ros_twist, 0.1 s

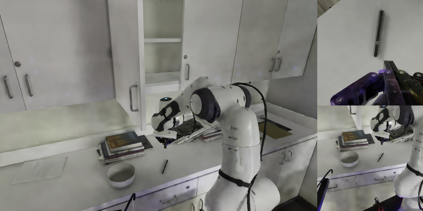R 588 -185 161, 9 -9 -99, 76 65 1, 3. Camera -178 493 837, 73 -59 -36, -63 -78 0

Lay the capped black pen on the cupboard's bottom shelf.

twist: {linear: {x: -0.013, y: 0.005, z: -0.125}, angular: {x: 0.18, y: 0.14, z: -0.14}}
gripper: {position: 0.041}
